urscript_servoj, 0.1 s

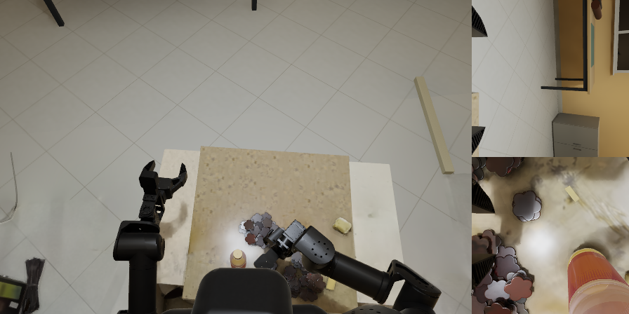R joints -23 -46 59 -120 50 17 79, 322 -121 51, 10 11 -99, 72 68 15, 47. L joints -2 9 1 -119 8 41 -6, 585 231 241, 96 -15 -25, -15 -99 1, 94. Camera 35 -4 1244, 49 1 -87, -3 -100 -2
servoj([-0.4041, -0.8075, 1.0361, -2.0862, 0.8800, 0.3042, 1.3747]) # right
rq_move(128) # right
servoj([-0.0371, 0.1592, 0.0257, -2.0690, 0.1418, 0.7135, -0.1068]) # left
rq_move(0) # left

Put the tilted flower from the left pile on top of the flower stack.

servoj([-0.3830, -0.8184, 0.9990, -2.0707, 0.8511, 0.3273, 1.3130]) # right
rq_move(125) # right
